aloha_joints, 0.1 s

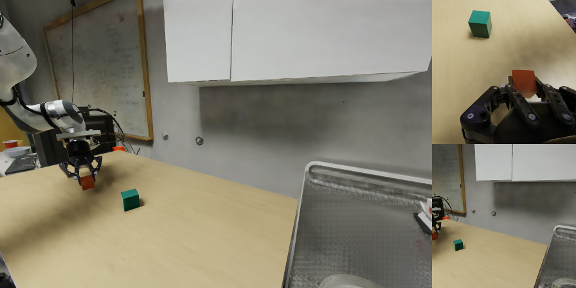R joints 9 28 23 -112 -38 97 -21, 459 131 60, -19 -66 -72, -96 29 -1, 40. Camera 197 -596 365, 84 48 -24, 50 -87 2
[0.157, 0.481, 0.406, -1.958, -0.667, 1.697, -0.372, 0.45]

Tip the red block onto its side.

[0.140, 0.452, 0.420, -1.990, -0.647, 1.722, -0.383, 0.00]
